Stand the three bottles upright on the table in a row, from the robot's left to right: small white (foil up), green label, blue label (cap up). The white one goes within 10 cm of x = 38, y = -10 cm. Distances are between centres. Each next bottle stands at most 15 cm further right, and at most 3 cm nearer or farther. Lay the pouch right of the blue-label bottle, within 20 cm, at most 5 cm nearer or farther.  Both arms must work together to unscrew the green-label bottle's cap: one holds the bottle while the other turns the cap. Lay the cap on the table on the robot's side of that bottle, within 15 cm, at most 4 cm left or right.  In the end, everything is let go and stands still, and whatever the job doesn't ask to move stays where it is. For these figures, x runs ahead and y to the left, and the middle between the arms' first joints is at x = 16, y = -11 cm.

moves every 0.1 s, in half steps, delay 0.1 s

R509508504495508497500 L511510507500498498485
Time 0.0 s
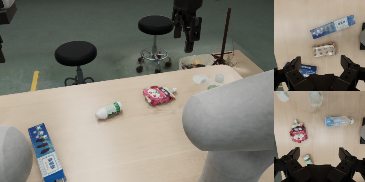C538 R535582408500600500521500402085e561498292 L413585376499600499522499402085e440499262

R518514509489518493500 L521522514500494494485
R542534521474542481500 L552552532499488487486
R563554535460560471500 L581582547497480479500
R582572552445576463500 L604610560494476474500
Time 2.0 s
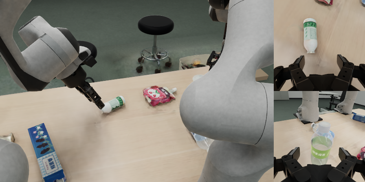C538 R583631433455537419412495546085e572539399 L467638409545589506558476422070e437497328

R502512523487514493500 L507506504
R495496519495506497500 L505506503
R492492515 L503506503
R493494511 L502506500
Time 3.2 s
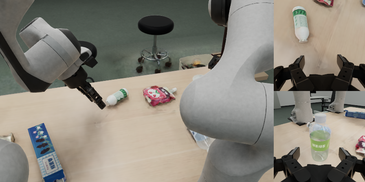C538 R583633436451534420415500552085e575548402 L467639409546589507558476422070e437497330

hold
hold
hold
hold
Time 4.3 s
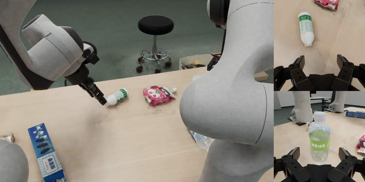C538 R581636433452533419414501552085e573546402 L469638417543590513561482423070e438498332

R452510422 L542520585506480508500
R454504422 L542530579504482507500
R460500430 L538548559503486505500
R466500438506500501500 L536562544501490502500
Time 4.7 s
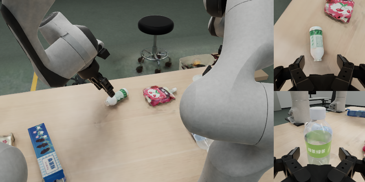C538 R575639425452532419414502552085e570541400 L474640428538590520567488427070e441502339

R474498450506500501500 L531566531500494502500
R480498458506500501500 L527564523
R485496469506500501500 L521552522
R489496477508500502500 L518540519
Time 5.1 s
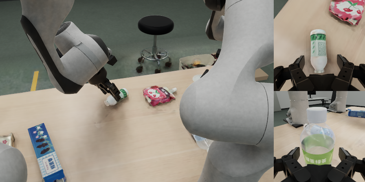C538 R573640420452532419415503552085e568537399 L478650430537591520569488429070e443508346

R492494482508498502500 L514524518
R494494484508498502500 L511512515
R494494484508498502460 L507502512
R494494484506498501460 L504498509
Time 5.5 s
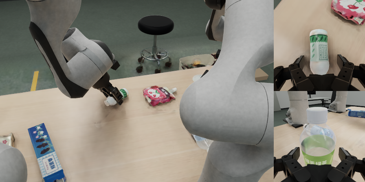C538 R572640420451533419415502552085e568536398 L480653431536591520569488429070e444511350

R492494482504500501460 L504496507
R494494482501500502460 L502496507
R496498484500500502460 L502496507
R499502489500500502460 L503498505
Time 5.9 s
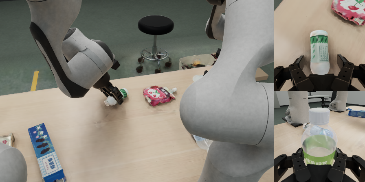C538 R571639418451534420415500552058e567533397 L480653432537591520569488429070e444511350

R501504496498500500460 L503498503
R502504500
R503502503
R503502505
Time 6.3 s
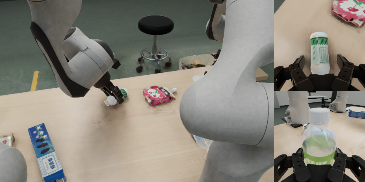C538 R571639417451534420415500552058e567532397 L480652432537591521569488429070e444511350

R503502505
R503502505
R503502505
R503502505 L498502500498500500460
R503502505 L498502500498500500460
R503502505 L498502500498500500460
R503502503 L498502500498500500460
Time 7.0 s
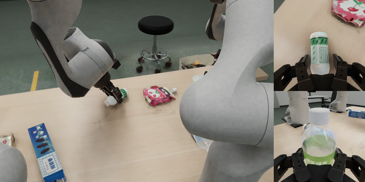C538 R571639418451534420415500552058e567532397 L480653432537591521569488429037e444511350

L500500500500500500463
L498500500498500500463
L498500500500500500463
hold
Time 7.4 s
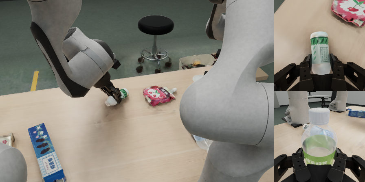C538 R571639418451535420415500552058e567532397 L480653432537591521569488429037e444511350

hold
hold
hold
hold
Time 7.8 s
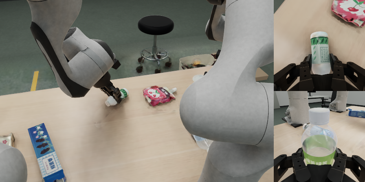C538 R571640418451534420415500552058e567533397 L480653432537591521569488429037e444511350

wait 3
R500492500 L500494500
R500486500 L500488500
R496460499 L499464498496498501490
R495434497 L498440493494496500490
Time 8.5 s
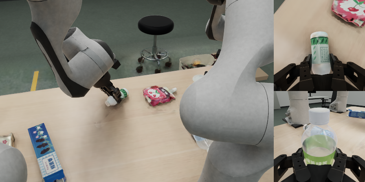C538 R572639418451533419414501552058e567532397 L480653432537591520569488429037e444511349

R476400490502502500490 L495426470474484504490
R459372481504506499490 L495416447459476508490
R426372467505510497490 L489424413436462515490
R395382449507512498490 L486434387423454519490
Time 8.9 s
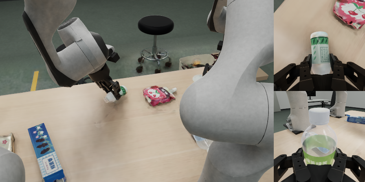C538 R570625418451532419415502552058e566526393 L479646429533594506576477439037e445508345

R359418429506516500490 L482446376416450522490
R336450415506518501490 L482454378414448523490
R326480406506518501490 L481460388413448525490
R322496403504520501490 L479464396411448525490
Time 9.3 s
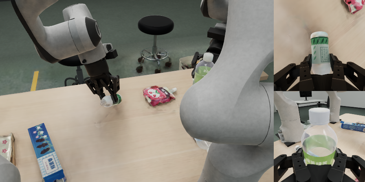C538 R551615411447532422417501556058e560513383 L476640410528591469590464475037e446505341

R322498403504520499490 L480470402411448527490
R326496406506520500490 L479478406411450527490
R330494407506520500490 L478484408408450528490
R332492407507520498490 L480486408407450526490
